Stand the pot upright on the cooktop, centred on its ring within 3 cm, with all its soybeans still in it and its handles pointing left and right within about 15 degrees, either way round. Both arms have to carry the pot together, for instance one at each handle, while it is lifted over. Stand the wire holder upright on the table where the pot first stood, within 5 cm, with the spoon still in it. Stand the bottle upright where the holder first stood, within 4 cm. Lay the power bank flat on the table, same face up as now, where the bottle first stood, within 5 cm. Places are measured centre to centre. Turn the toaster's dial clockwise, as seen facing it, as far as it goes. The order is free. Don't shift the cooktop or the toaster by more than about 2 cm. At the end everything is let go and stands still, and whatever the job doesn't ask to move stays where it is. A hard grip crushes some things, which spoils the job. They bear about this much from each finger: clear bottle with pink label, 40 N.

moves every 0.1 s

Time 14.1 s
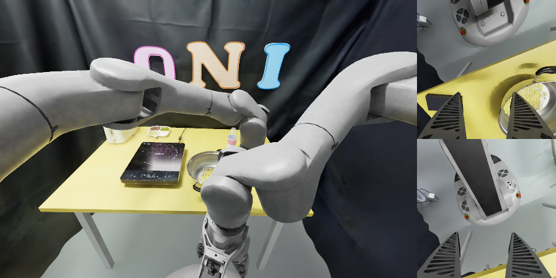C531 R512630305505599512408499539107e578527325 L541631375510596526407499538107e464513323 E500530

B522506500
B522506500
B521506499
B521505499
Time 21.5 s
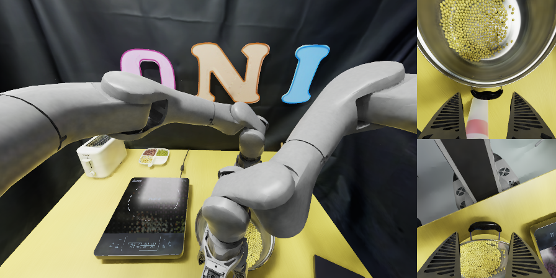C531 R516641303505599513408499538107e580530325 L545641375510596527407499536108e471519320 E500530

R500528501500499499493 L504529505499500500492
R500521499499499499493 L503522503499500500492
R499515499 L502515502500500500495
R499512498 L501512501
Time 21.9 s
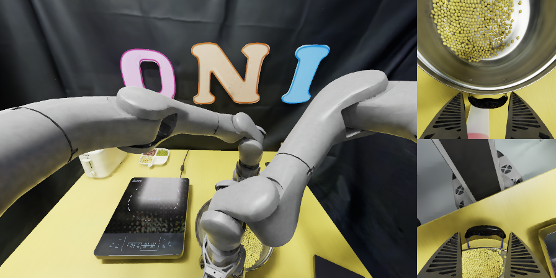C531 R517648304506599513408500538100e578533325 L546648376510596526407500536099e475524319 E500530

R498507498499499501491 L500506501500500500491
R498503498499499501491 L499503501500500500491
R499501498500500500483 L499501501500500500483
R500501499500500500483 L500501501500500500483
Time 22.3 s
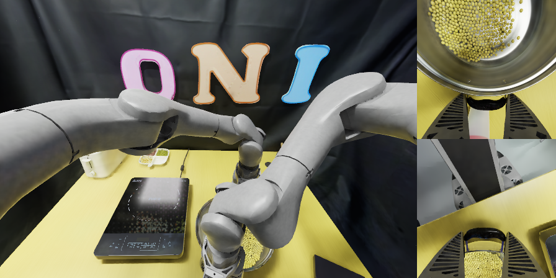C531 R516649304505599513407500538088e578534325 L546649376510596526407500536088e476525319 E500530

R500501499500500500483 L499501501500500500483
R500501498500500500491 L499501501500500500491
R500501499500500500491 L499501501500500500491
R500496499499500500491 L499497501500500500491
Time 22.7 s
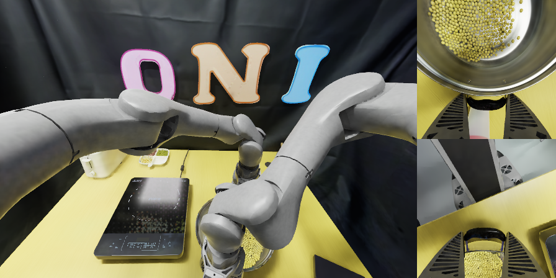C531 R516649304505599513407500538088e578534325 L546649376510596526407500536088e476524319 E500530

R500492499 L499492501
R499482499 L499482501
R499476499 L498475501
R499473500 L498472502e490489503
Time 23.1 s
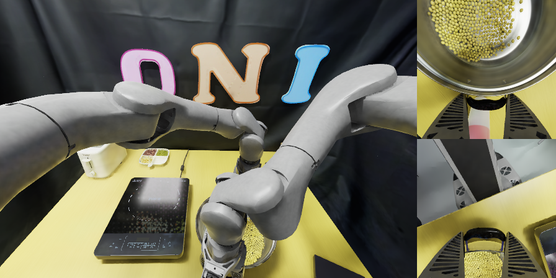C531 R516642304506599512408500538088e579530325 L546643376510596526407500536088e474521320 E500530

R499473500 L499472502e490490503
R499479500 L498479502
R499485500 L497485502
R499492499e498488500 L498492501
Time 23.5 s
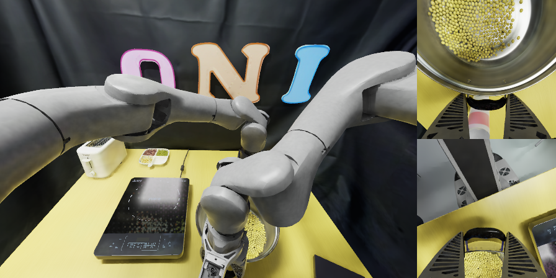C531 R516635304505599512408500538088e580526325 L546636376510596526407500536088e471518320 E500530

R499496499e497491501 L499496501
R499498500 L498498502
L498499502
L498499501
L498499501
L498499501
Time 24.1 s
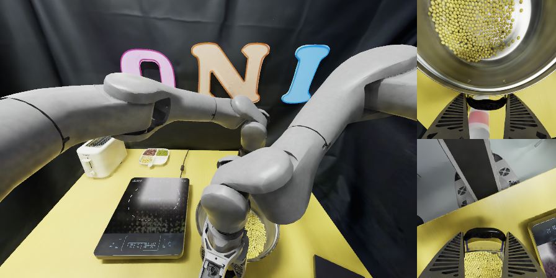C531 R516635304505599512408500538088e580524325 L546635376510596526407500536088e471518320 E500530

hold
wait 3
R500495500500498500490 L495496503500498500490
R500491501500495500490 L489491505500496501490
R499488502500492500490 L479489509500493501490
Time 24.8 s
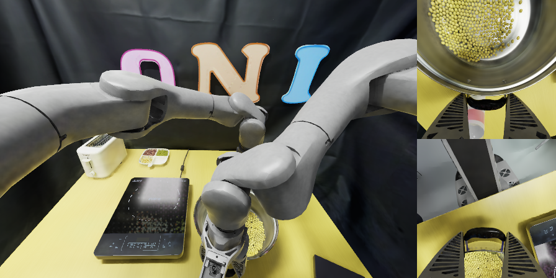C531 R516633304505599512406500535088e580522325 L544633377509596526406500533088e470517321 E500530

R498487503501490500490 L472488512501490500490
R498489505501486500490 L461490516501486500490
R498491506500483500490e509469493 L454491518500484499490
R498494510500481500490e511469491 L446494519500481499490e466485502
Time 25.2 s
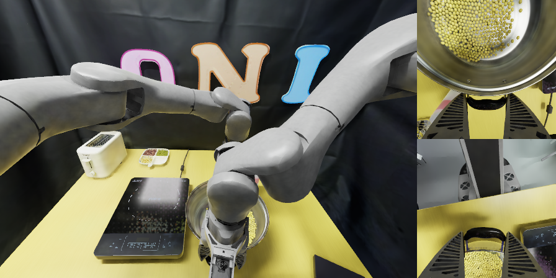C531 R515629305502599513401501514087e584512323 L526630382503596527401499513088e456514322 E500530

R497496513501480501490 L440496519500479500490e467484500
R498498516501479501490 L438495519501478500490
R498499517500479500490 L438497516501478499490
R497499520500478500490 L436499513500478499490
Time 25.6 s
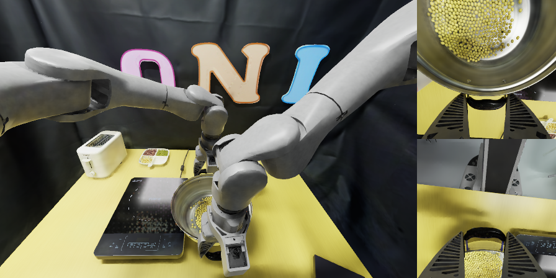C531 R514628311498599513401500484087e588505320 L502628388495596527401499483087e443510321 E500530

R497500522500478500490 L435500511500477500490e471488494
R497500524500478500490 L436500507500477500490e474485492
R497500527500478500490 L439496507501477499490
R496500530500478500490 L439497504501477499490
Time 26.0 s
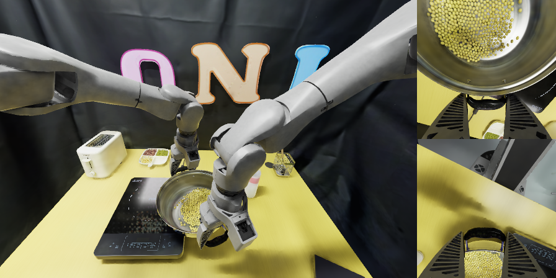C531 R512628319495599512410500457087e590503319 L479628390487596524410499456087e433507319 E500530

R494501531500477500490 L438500501501476499490
R492501535500477500490 L438500498500476499490e478490490
R491502536499477500490 L438501495500475499490e481488489
R488502541500477500490 L441496496501476500490
